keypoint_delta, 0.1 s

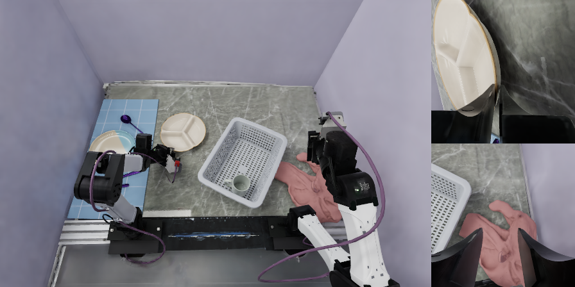R 352 653 377, 21 47 86, 96 -25 -11, 45. L -175 938 512, 67 59 45, -19 72 -67, 6. Camera 970, 2 86 50, 100 -2 0

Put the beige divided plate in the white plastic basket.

R500500500495501501504499500 L499502496500501501497511493
